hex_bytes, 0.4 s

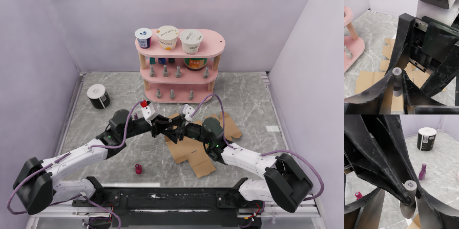R -30 733 420, -93 -4 35, 35 1 93, 50. L -13 705 425, 93 3 37, 37 -2 -93, 13. Camera 966, 0 84 54, 100 0 0

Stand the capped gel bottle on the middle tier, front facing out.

7DF80181767A7FC7CB6DF7F87ED80297D7F5826FFF
